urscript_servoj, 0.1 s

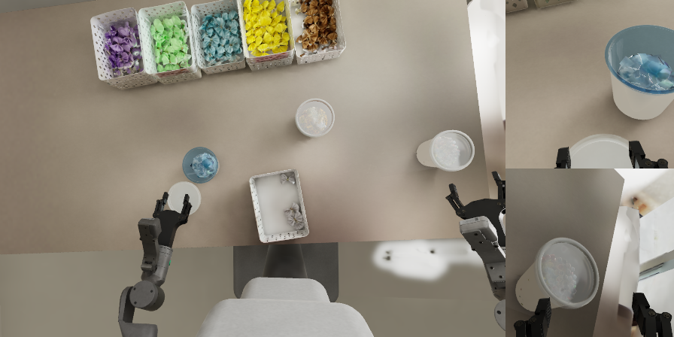R joints -63 11 40 -132 -11 -1 26, 273 -396 189, 89 1 -47, 33 -71 62, 72. L joints 66 12 -13 -122 -15 -2 -10, 229 298 63, 86 -8 -50, -9 -100 0, 53. Camera 296 -3 860, 2 11 -99, 0 -99 -11
servoj([-1.0940, 0.1859, 0.6935, -2.2967, -0.1948, -0.0258, 0.4540]) # right
rq_move(2) # right
servoj([1.1558, 0.2044, -0.2350, -2.1343, -0.2650, -0.0364, -0.1758]) # left
rq_move(69) # left

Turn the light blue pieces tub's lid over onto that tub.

servoj([-1.0948, 0.1869, 0.6932, -2.2967, -0.1942, -0.0256, 0.4528]) # right
rq_move(0) # right
servoj([1.1475, 0.2092, -0.2357, -2.1187, -0.2677, -0.0277, -0.1794]) # left
rq_move(74) # left
